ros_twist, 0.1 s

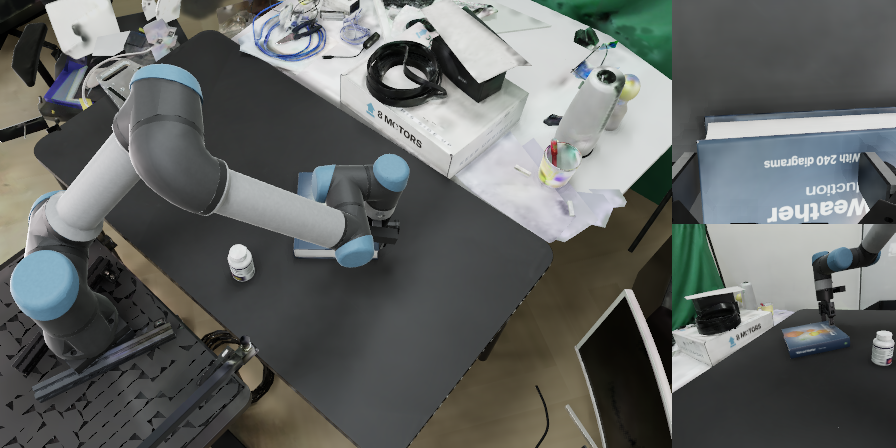R 585 -290 48, -12 14 -98, -64 75 18, 85. Camera -21 -758 1310, 40 37 -84, 67 -74 -1

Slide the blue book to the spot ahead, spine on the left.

twist: {linear: {x: -0.063, y: 0.035, z: 0.003}, angular: {x: -0.05, y: 0.01, z: -0.29}}
gripper: {position: 0.085}
